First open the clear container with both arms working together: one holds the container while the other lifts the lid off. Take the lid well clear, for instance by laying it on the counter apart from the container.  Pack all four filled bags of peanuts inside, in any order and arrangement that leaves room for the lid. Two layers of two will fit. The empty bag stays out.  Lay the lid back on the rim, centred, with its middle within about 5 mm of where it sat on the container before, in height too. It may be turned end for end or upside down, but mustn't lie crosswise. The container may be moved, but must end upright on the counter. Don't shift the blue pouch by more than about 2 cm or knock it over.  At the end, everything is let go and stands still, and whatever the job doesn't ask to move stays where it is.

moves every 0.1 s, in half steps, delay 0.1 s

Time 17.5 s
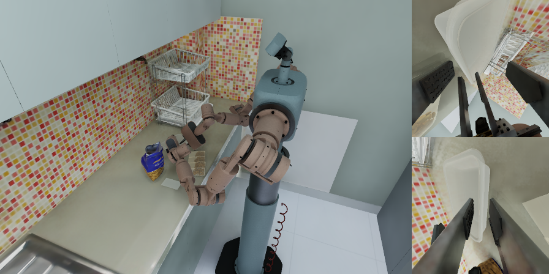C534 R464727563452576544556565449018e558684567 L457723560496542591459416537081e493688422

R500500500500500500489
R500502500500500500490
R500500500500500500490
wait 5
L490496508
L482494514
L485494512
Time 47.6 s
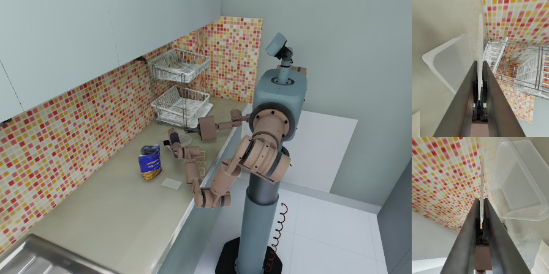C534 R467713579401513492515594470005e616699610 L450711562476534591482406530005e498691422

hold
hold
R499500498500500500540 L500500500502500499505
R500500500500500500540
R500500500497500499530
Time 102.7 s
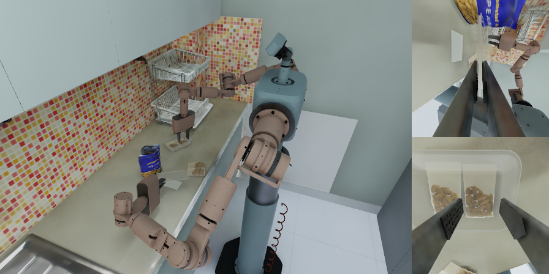C534 R464727578492599511578499562058e535651595 L452705462525533591498406535005e486661346

R500474500
R500488500
hold
hold
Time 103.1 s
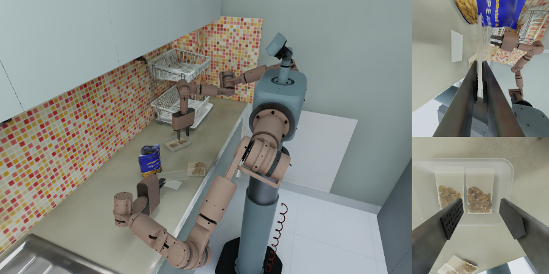C534 R464723578492599511578499562058e535649596 L452705462525533591498406535005e486661346

hold
R497498488499496503500e500502500
R494494451500480506500e500500496
R497492405502458510500e497498486
R512492362503442512500e496496480
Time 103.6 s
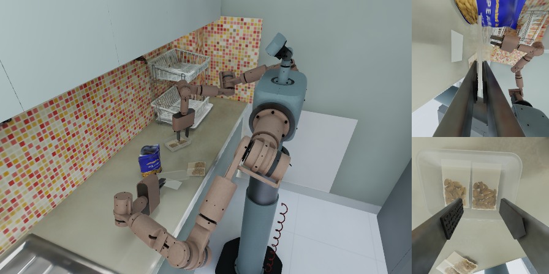C534 R463723572488599510572501570058e535649595 L452705462525533591498406535005e486661346

R537500339504430509500e495494476
R568512334504424505500e494492474
R594522347504428500500e493492477
R610528375505436496500e495492481
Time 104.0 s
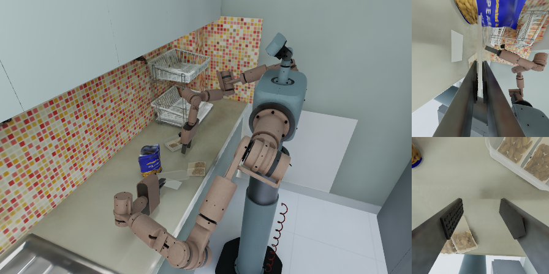C534 R473723540479598504529503596058e534648592 L452705462525533591498406535005e486661346

R601528413505448496500e497492486
R567520452503468497500e497496493
R526508483501488497500e499498496
R506502498
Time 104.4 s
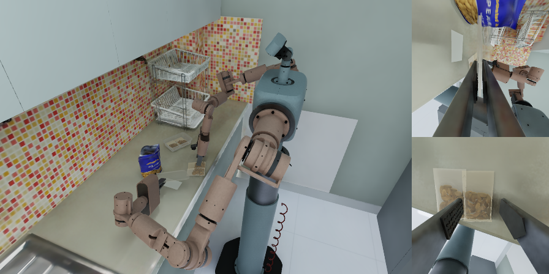C534 R490728524481598500498500600058e533647589 L452705462525533591498406535005e486661346

hold
hold
hold
R495506509500502500508
R488512520500504500508
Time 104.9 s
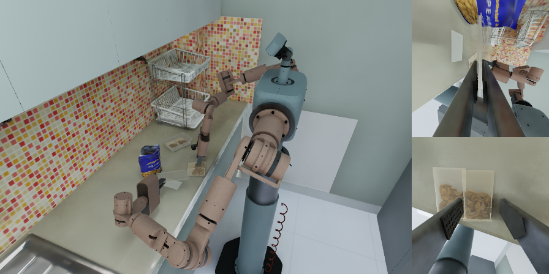C534 R490728524481598500498500600060e533647589 L452705462525533591498406535005e486661346

R488514524500506500500
R493508514
R498512505
R500520500
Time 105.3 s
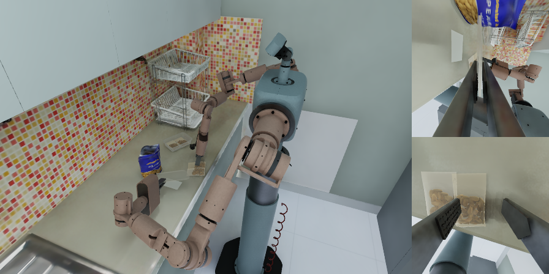C534 R488730527481598500501500600065e534648591 L452705462525533591498406535005e486661346

R499514509
R497506520
R495502526
R497500525
